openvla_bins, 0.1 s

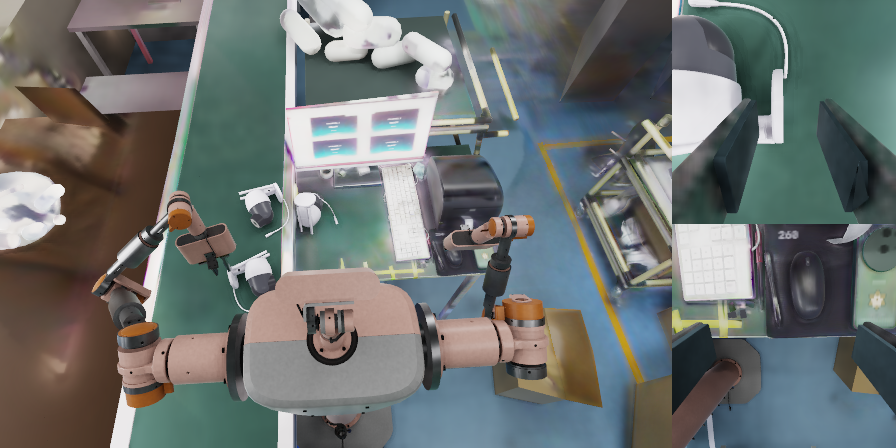R 403 75 1233, 0 23 97, 100 -5 1, 78. L -355 140 1174, 16 69 70, -95 29 -7, 32. Camera 1309, -3 -50 -87

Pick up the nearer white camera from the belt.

128 128 128 128 128 128 131 129 130 130 127 128 127 102
